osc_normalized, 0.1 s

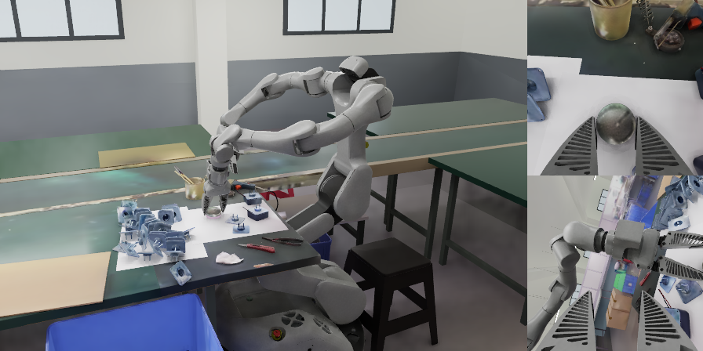R 429 -136 215, 13 99 -11, 26 -14 -95, 80. L 546 -111 29, 2 -40 -92, -100 -5 0, 67. Camera 965 1620 827, -32 -88 -34, -94 35 0

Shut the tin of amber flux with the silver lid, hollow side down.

[0.000, 0.000, 0.000, 0.000, 0.000, 0.000, -0.34, -0.004, -0.001, -0.002, 0.000, 0.000, 0.000, -0.32]
